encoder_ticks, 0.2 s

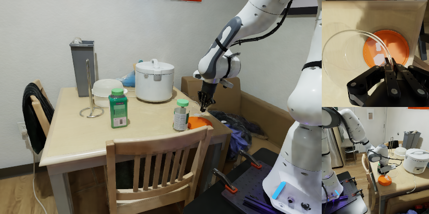R joints -9 9 -9 -143 5 159 -95, 481 -160 95, 12 -4 -99, -94 31 -12, 8. Camera -59 642 516, 67 -62 -41, -66 -75 6
1945,2154,1947,425,2100,3858,968,8

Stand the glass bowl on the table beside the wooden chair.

1929,2254,1950,571,2118,3808,947,0
